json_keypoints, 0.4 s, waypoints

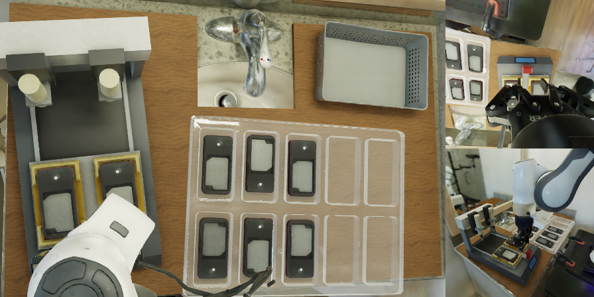R 330 258 144, -2 1 -100, -18 98 2, 56. Camera 435 236 868, 8 -23 -97, 6 -97 23
{"arm": {"points": [333.2, 256.9, 264.4, 337.2, 221.1, 143.8, 323.3, 295.8, 145.1]}}

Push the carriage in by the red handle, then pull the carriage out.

{"arm": {"points": [309.3, 249.9, 237.9, 316.1, 212.5, 117.8, 301.5, 287.2, 117.9]}}
